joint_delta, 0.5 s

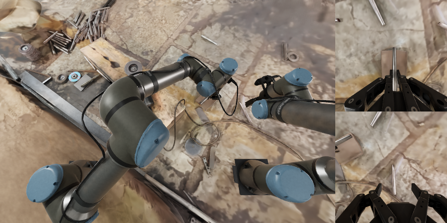R joints -83 -101 -141 -26 90 -9, 392 -512 102, 7 -1 -100, 28 -96 3, 88. L joints -137 -149 -57 -66 91 0, 456 -259 65, 0 0 -100, -74 -68 0, 15. Camera 76 -5 873, 33 0 -94, 0 -100 0

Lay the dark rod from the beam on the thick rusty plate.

R482424450590511464500 L500500500500500500485
